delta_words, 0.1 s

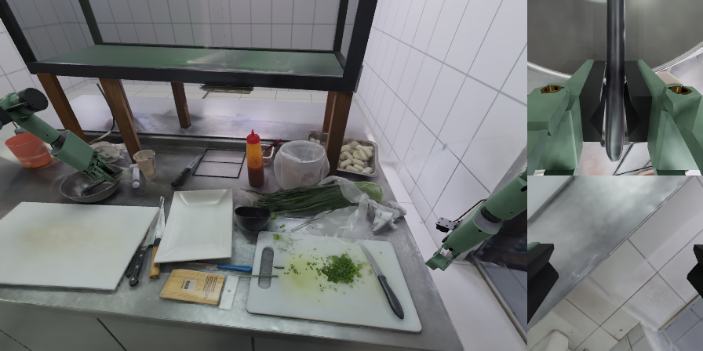R 444 551 392, -1 97 23, 76 -14 64, 75. L -558 545 728, 30 90 32, -14 -30 95, 11. Base. Head 0 37. Camera 631, 0 60 80, 100 1 0

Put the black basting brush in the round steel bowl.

R right 0 tipaway 0 L tipaway 0 close 3
